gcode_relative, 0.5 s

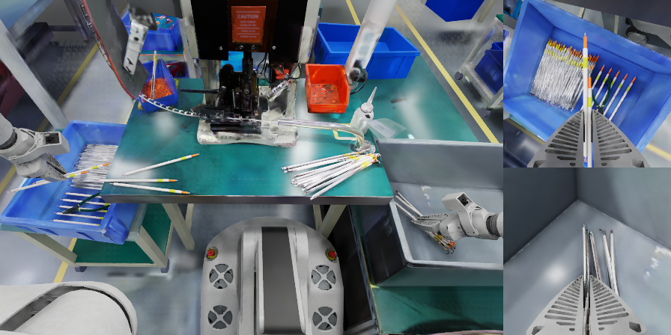R 442 -493 -229, 43 30 -85, 57 -82 0, 7. L 503 656 -41, 24 9 -97, -91 -34 -26, 12. Camera 23 76 660, 59 0 -81, 0 -100 0

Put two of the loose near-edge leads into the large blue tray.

T1 G91 G1 X0.0 Y0.0 Z0.0 A0.0 B0.0 C0.0 S0.0
T2 G91 G1 X7.5 Y0.5 Z-73.5 A1.6 B-3.7 C1.8 S0.0
